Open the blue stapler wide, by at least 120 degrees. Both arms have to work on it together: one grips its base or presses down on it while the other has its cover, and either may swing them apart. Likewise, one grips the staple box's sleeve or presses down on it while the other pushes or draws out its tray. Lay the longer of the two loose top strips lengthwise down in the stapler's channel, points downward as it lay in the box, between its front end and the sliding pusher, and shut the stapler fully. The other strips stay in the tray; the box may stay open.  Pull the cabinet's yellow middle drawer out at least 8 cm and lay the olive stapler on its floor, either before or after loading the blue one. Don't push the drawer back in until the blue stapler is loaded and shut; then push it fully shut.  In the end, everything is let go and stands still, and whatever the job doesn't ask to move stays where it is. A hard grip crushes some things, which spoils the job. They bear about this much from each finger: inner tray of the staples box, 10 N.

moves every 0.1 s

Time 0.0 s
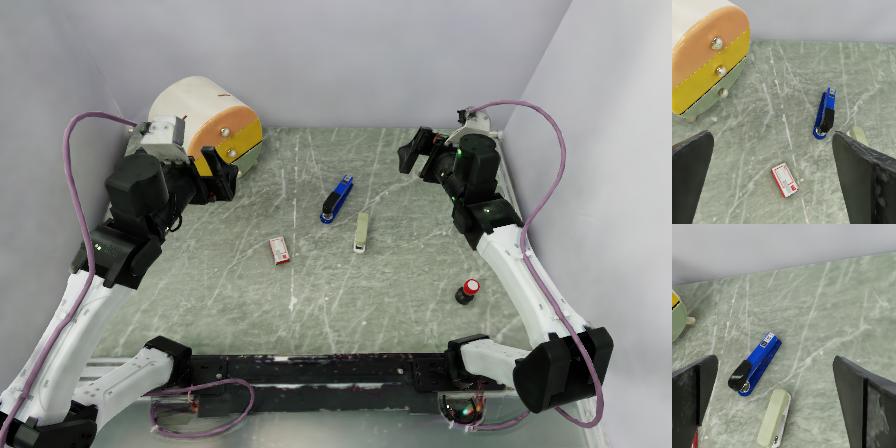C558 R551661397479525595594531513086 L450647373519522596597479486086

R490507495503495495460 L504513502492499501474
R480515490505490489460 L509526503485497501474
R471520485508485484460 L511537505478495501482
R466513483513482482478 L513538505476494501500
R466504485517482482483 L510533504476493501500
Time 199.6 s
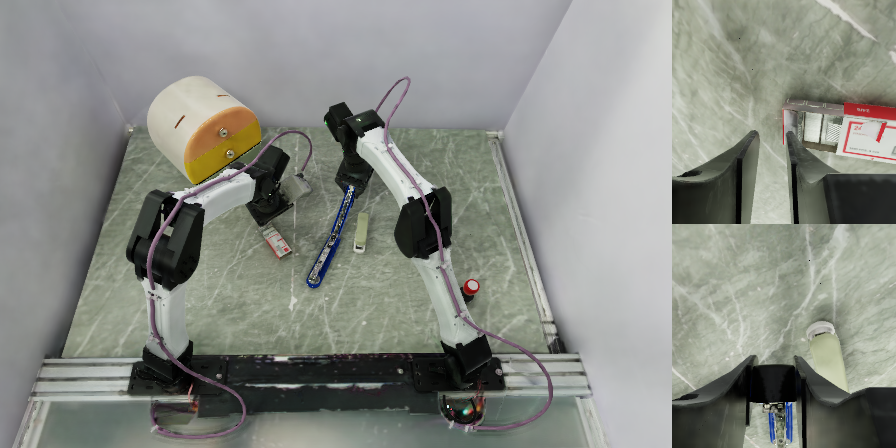C558 R521717410513596524591498460027 L463731394507594533557523421022

L505498495498502497507
L506498494497502496500
L507498492496502495500
L507498491496502495500
L506498491496502495500
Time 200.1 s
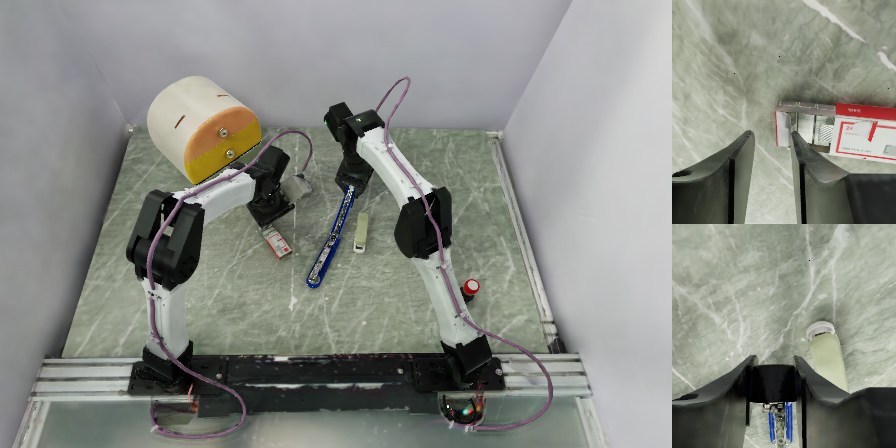C558 R521717410513596524591498460027 L464731394510595531557520420026

L506498492496502496500
L504497494497502497500
L503497495498501498500
L502497496
L502497496
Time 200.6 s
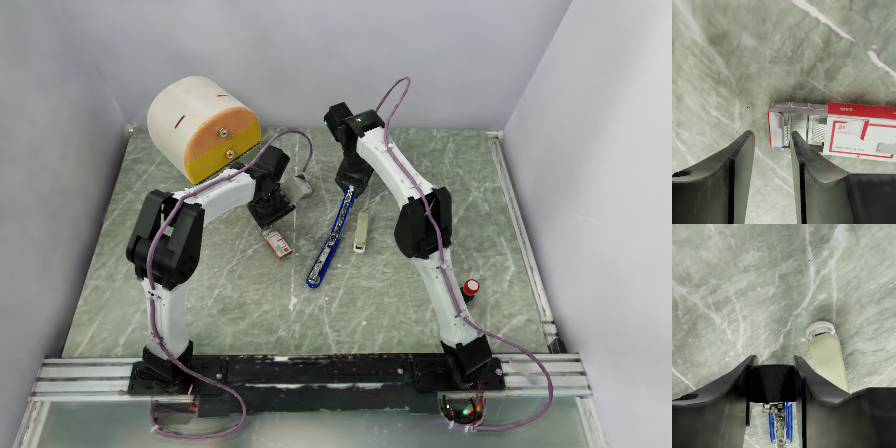C558 R521717410513596524591498460027 L464731393511595529556518419026

L502497497
L502497498
L501498499
hold
hold
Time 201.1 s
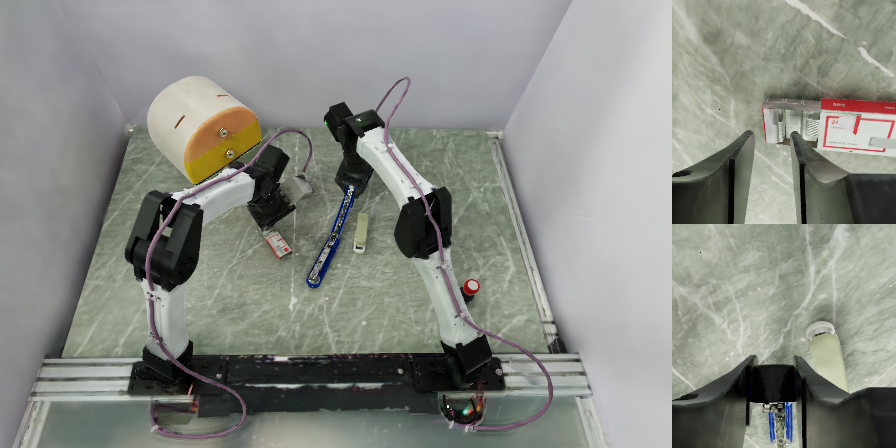C558 R521717410513596524591498460027 L465731392513595528556516419026

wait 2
L500502501
L500505500499500501500
L499506500
L499508499
L499509499498500501500
L499511499
L499512498497500501500
L498513498497500502500
L498514498497500502500
L498514498497500502500
L498515498496500502500
L498515498496500502500
L498515498496500502500
L498515498497500502500
L498515498497500502500
L499513499497500502500
L499509500
L499504501
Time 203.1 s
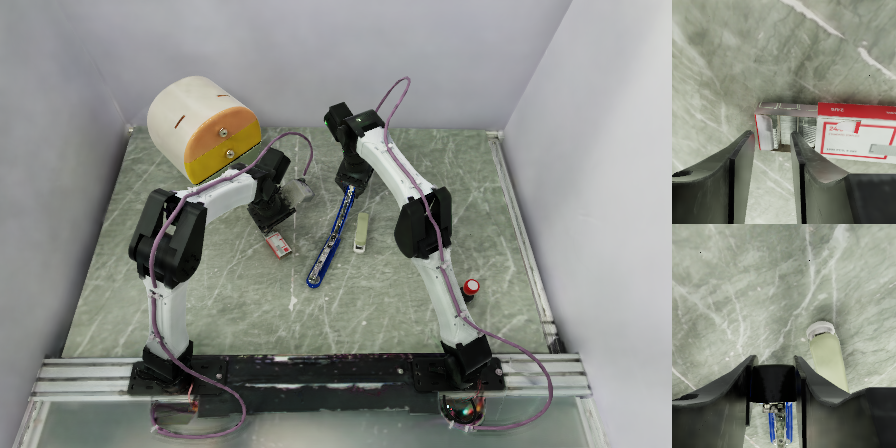C558 R521717410513596524591498460027 L465733391512596525556515418026

L500504501
L500503501
L500503501
L500503501
L500503501
L500503500
L500503501
L500503501
L500503501
L499503501500500500495
L500503500500500500495
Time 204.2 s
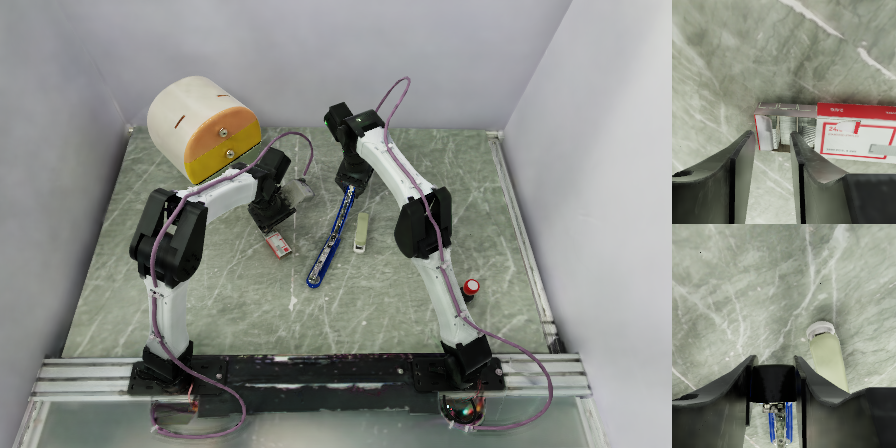C558 R521717410513596524591498460027 L465734391511596525556514418024

L500503501500500500495
L499503501501500500495
L499503501501500500495
L499503501500500500495
L500503500
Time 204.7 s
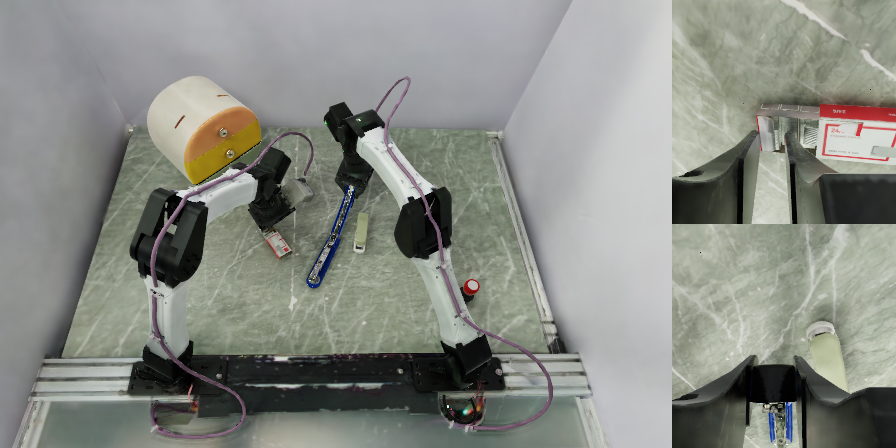C558 R521717410513596524591498460027 L465734391511596525556515418018

L500502499
L500502499
L500502499
L500502499
L500502499
L500502499
L500502499
L500502499
L500502499
L500502499
L500502499
L500502499
L500502499
L500502498
L500502499
L500502498
L500501499
L500499499500500499500
L501497500
L501495500501500499500
L501493501502500498500
L501490501502500498500
L502486502503500497500
L502482503504500497500
L502477503506500496500
L503472504507500496500
L503468505508500495500
L503463504509500495500
L502464503504500493495
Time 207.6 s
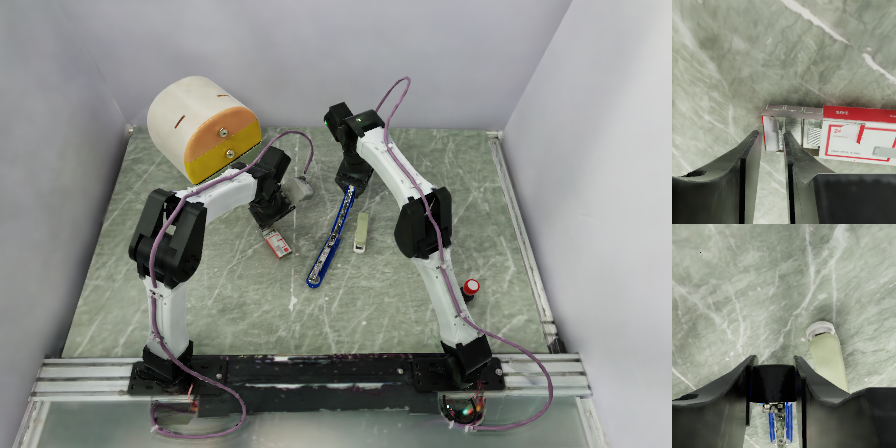C558 R521717410513596524591498460027 L465732392512595528556517419015

L501467502499500492495
L500472501493500492495
L499473502491500491495
L497479501488500492495
L496486494485501492495
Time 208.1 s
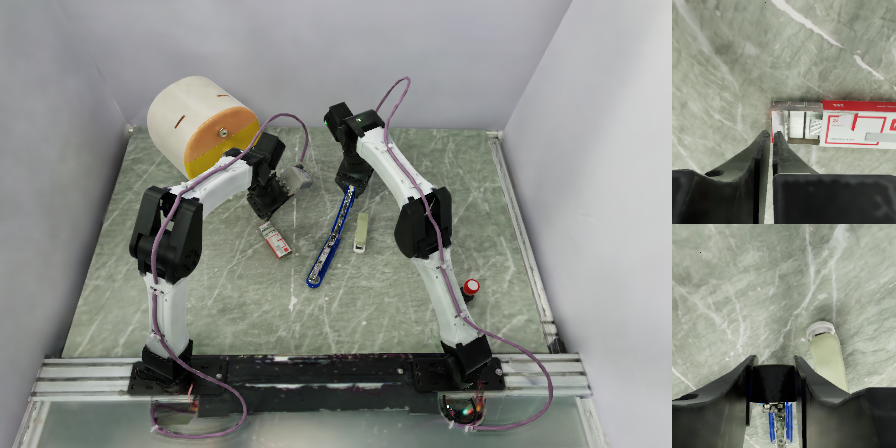C558 R521717410513596524591498460027 L466728394520596520558505419002

L497486492484502493500
L498484491484502492500
L498482491485502492500
L497481490485502492500
L496482490484502492500
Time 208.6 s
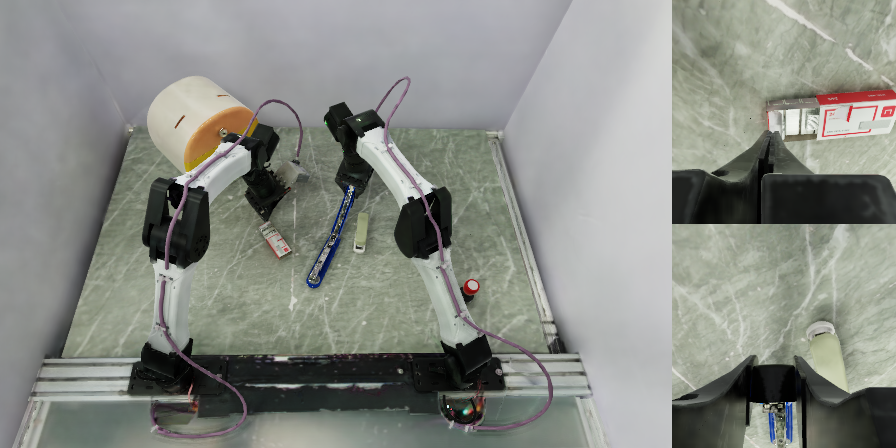C558 R521717410513596524591498460027 L466729394527596503557486419000

L497483490484501491500
L497487490486501491500
L498489488488501492500
L498488489490501493500
L500487492493501493500
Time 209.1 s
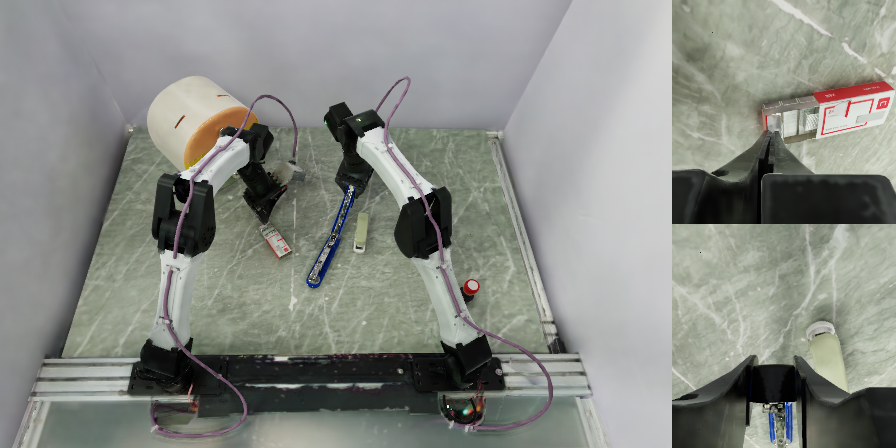C558 R521717410513596524591498460027 L465732394533594488556471422000

L500487495494501493500
L499487496495501493500
L499485497496501494500
L499484497498501495500
L499484497499501497500
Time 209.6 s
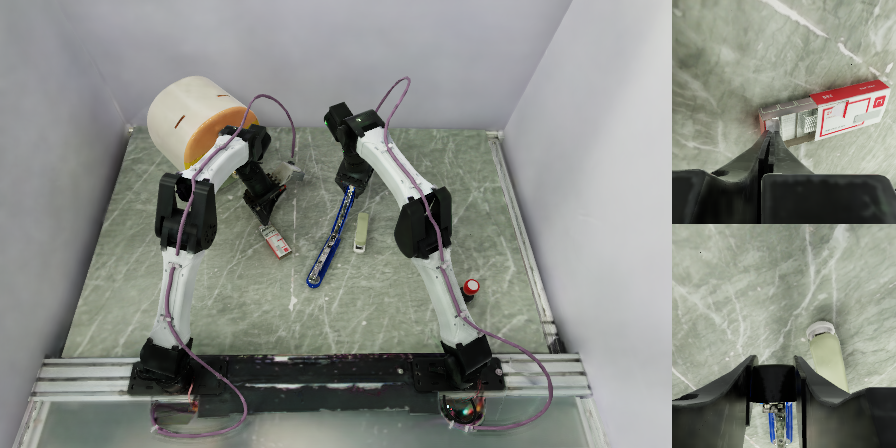C558 R521717410513596524591498460027 L465732393537592484554465424000

L499484497
L499484497
L499484497
L499485497
L499488498
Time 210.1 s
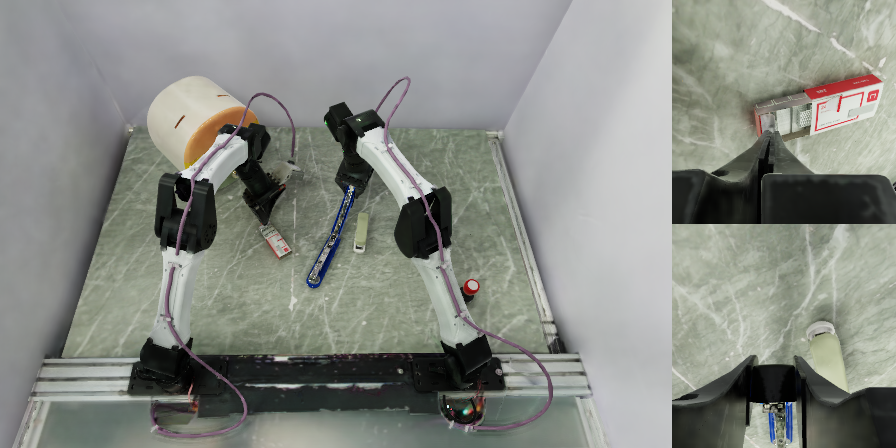C558 R521717410513596524591498460027 L465731392537591482553463424000

L499490499
L500491501
L501492502
L501493502
L501494502
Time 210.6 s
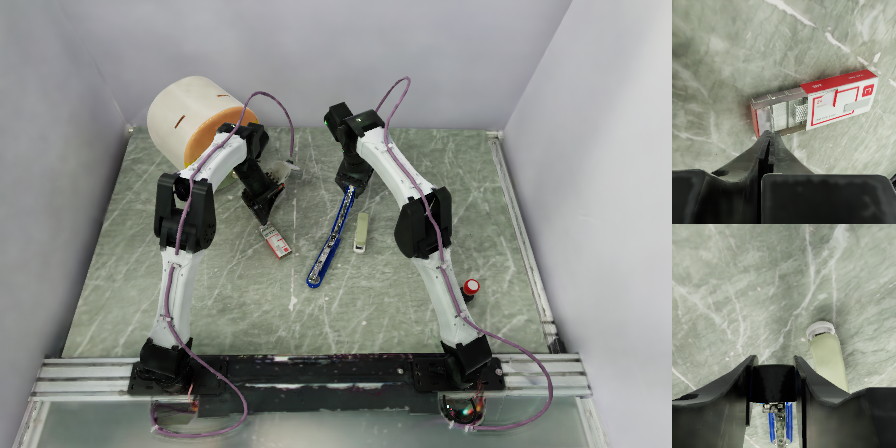C558 R521717410513596524591498460027 L465730392538591481553462424000

L501495501
L501495501
L500497501
hold
L500502500
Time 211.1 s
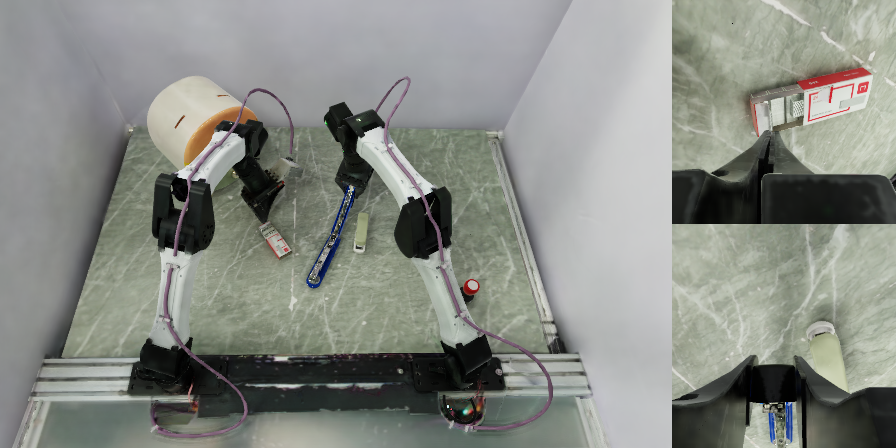C558 R521717410513596524591498460027 L465728392539591483553463423000

L500504500
L500503500
L500503500
L500503500
L500503500
L500503500
L500503499
L499507500
L498511500499500501500
L498512500
L498514498497500502500
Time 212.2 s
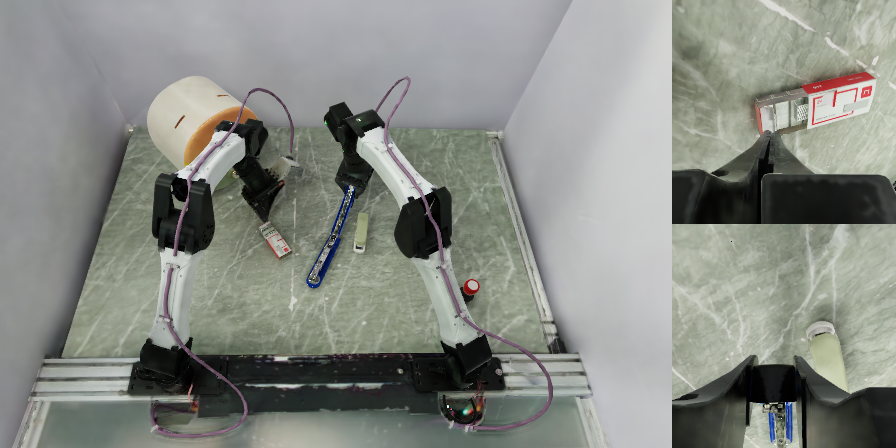C558 R521717410513596524591498460027 L465728394539591485553465423000

L497517496496500502500
L497517496496500502500
L497519495495500502500
L497521495494500502500
L497522494494500502500
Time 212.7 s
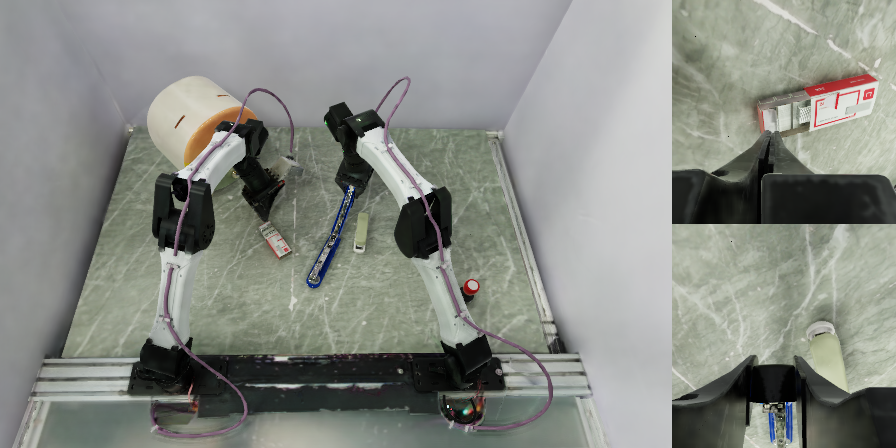C558 R521717410513596524591498460027 L465729394539591485553465423000

L497522494494500502500
L497519495495500502500
L497517495495500502500
L497517494495500502500
L497517494495500502500
L497516494495500502500
L497516494495500502500
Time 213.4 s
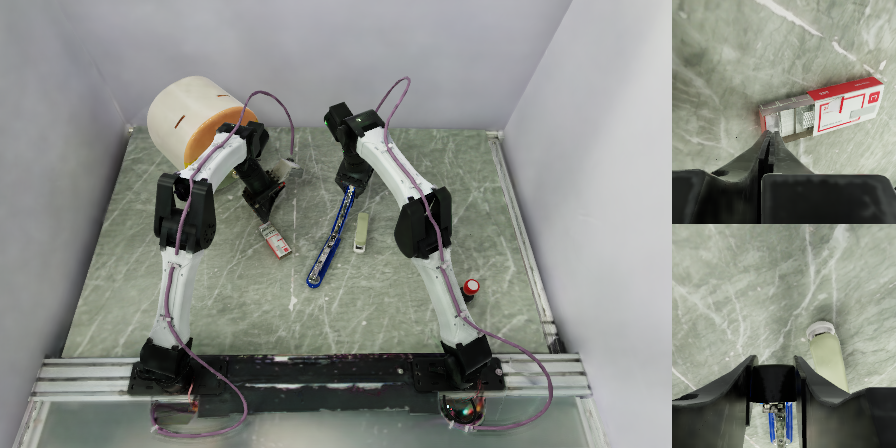C558 R521717410513596524591498460027 L465731394539591484553464423000

L497514495496500502500
L498510495497500502500
L498507497
L498506497
L498506497
L498506497
L498506497
L498506497
L498506497
L497506498
L497506498
L498506497
L498506497
L498506497
L498506497
L498506497498500501500
L498506496
L499505496497500500500
L500505495497500500500
L500505494496500500500
L501505493496500499500
L501504492495500499500
L502504492495500499500
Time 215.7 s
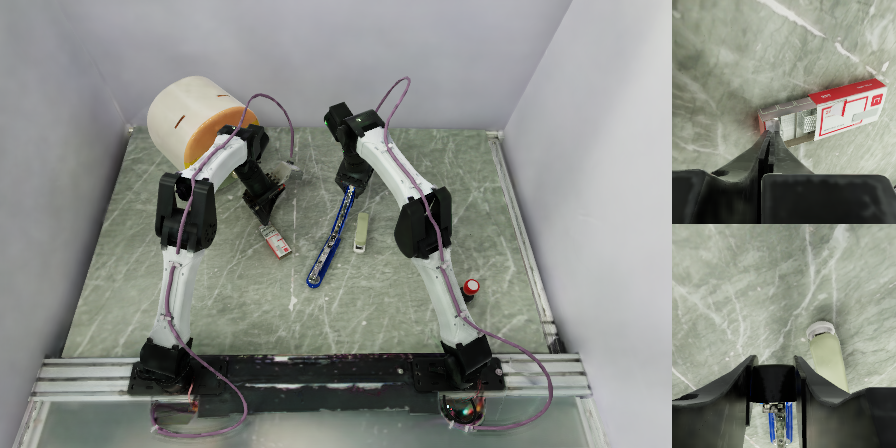C558 R521717410513596524591498460027 L465732393539590482553462424000

L502504492495500500500
L501504492496500500500
L501504493496500500500
L500504493496500500500
L500504493496500500500
L500504493496500500500
L500504493496500500500
L501504493496500500500
L500504493496500500500
L500504493496500500500
L500504493496500500500
L500504494496500500500
L499504496
L499504497
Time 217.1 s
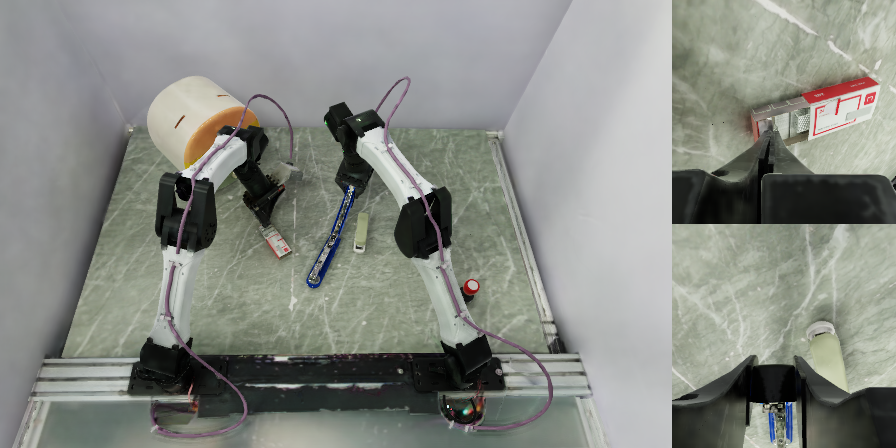C558 R521717410513596524591498460027 L466732392541589480553459426000

L499504498
L498504499
L498504500
L498504500
L498504500
L498504501
L498504501
L498504501
L498504501
L498501502501500502500
L498499503502500502500
L498496503503500501500
L498494504504500501500
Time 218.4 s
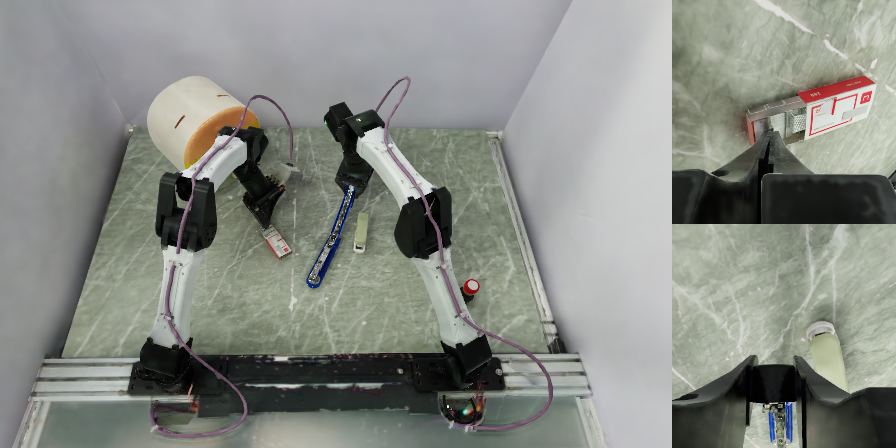C558 R521717410513596524591498460027 L466732391542588478553457427000

L497494504504501502500
L496494505504501503500
L495494505505501504500
L493494506505501504500
L494494506505501504500
L494493506505501504500
L494493506505501504500
L494493506505501504500
L494493506505501504500
L494493506505501504500
L494493506505501504500
L495494506505501503500
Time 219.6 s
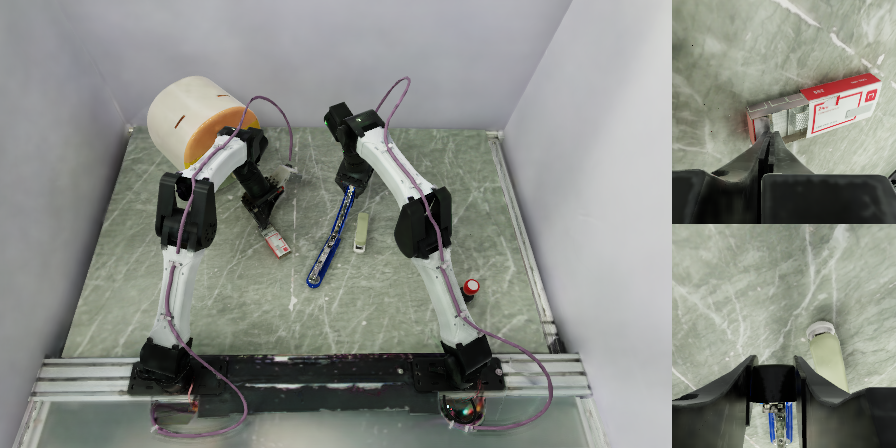C558 R521717410513596524591498460027 L465733391539589478554458427000

L499492505504501501500
L500492505504501500500
L501492505504500499500
L502492505504500498500
L504493504503500497500
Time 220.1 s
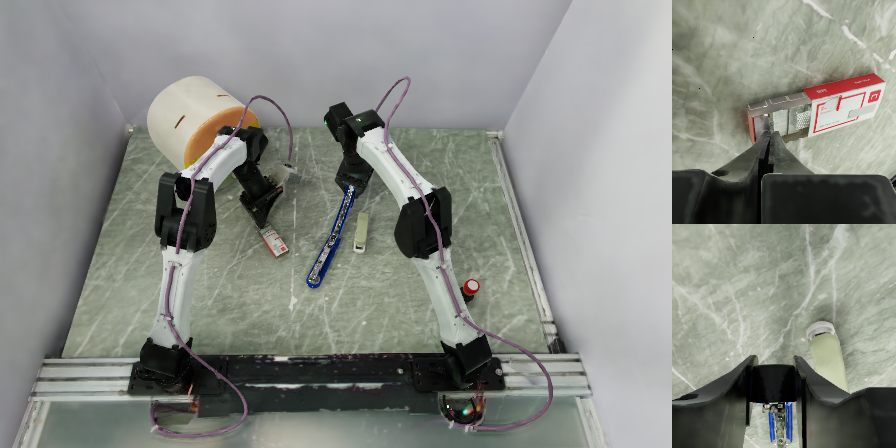C558 R521717410513596524591498460027 L463733391535591480555462425000

L505493503502500497500
L505494501501500497500
L505495500500500497500
L505495499500500497500
L505496499500500497500
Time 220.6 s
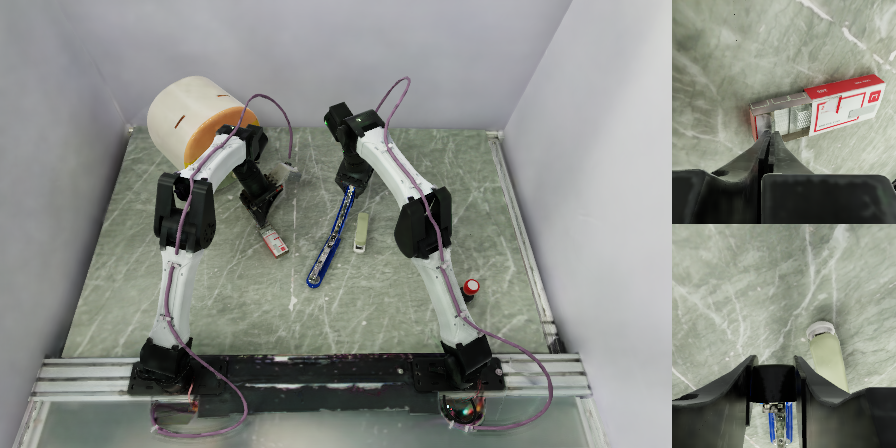C558 R521717410513596524591498460027 L463732392536592482554464424000

L505497499
L504498499
L503500499
L502501499
hold
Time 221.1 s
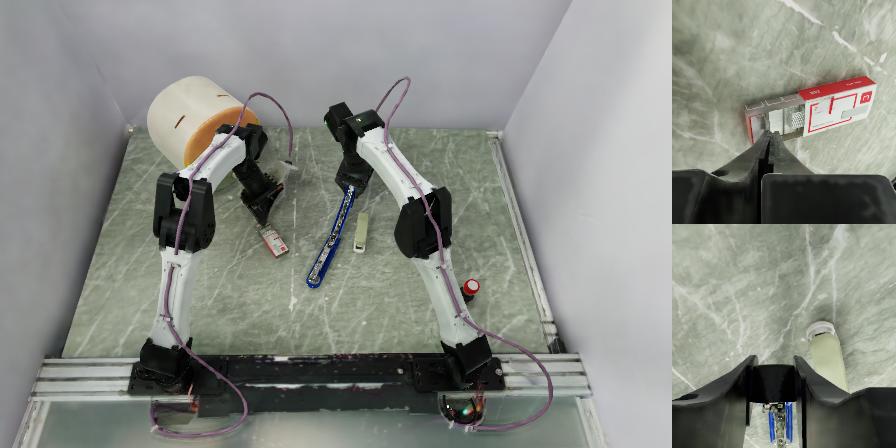C558 R521717410513596524591498460027 L464731392538591482554462425000

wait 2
L500498500
L500495501501500500500
L500491501502500500500
L500487502503500499500
L501483503504500499500
L501481503505500499500
L500483503505500499500
